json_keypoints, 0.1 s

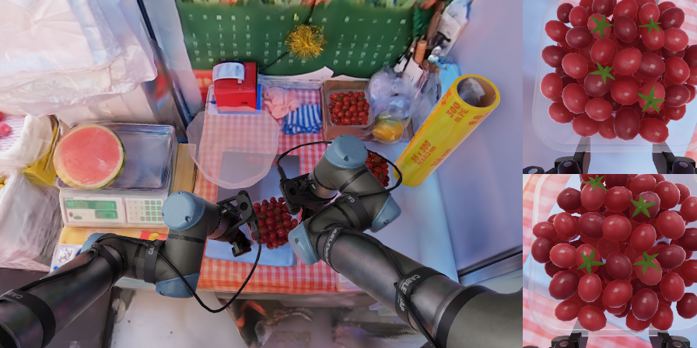R 406 -110 50, -10 27 -96, 94 34 0, 56. L 359 23 50, 13 -38 -91, -94 -34 1, 56. Camera 76 -8 979, 44 -1 -90, 0 -100 1
{"right": {"points": [417.5, -141.8, 165.2, 369.9, -122.4, 50.4, 441.3, -96.8, 50.1]}, "left": {"points": [343.3, 69.2, 159.2, 323.5, 10.2, 49.8, 394.9, 36.4, 49.2]}}

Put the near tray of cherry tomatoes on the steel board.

{"right": {"points": [420.2, -126.3, 159.9, 372.8, -106.3, 45.0, 444.5, -80.4, 45.2]}, "left": {"points": [346.1, 81.4, 153.7, 326.7, 22.0, 44.5, 397.7, 47.9, 43.9]}}
